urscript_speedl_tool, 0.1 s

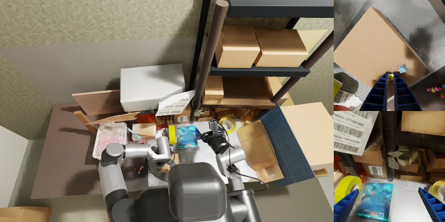R 222 1011 447, -22 55 81, 97 3 25, 102. L -27 1217 292, 0 100 0, -64 0 -77, 9. Camera 1300, -1 87 49, 100 1 0

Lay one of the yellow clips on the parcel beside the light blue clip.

speedl(in_tool([0.000, 0.000, 0.000, 0.00, 0.00, 0.00]), a=5) # right
rq_move(0) # right
speedl(in_tool([0.002, 0.003, 0.001, -0.01, -0.02, 0.02]), a=5) # left
rq_move(196) # left
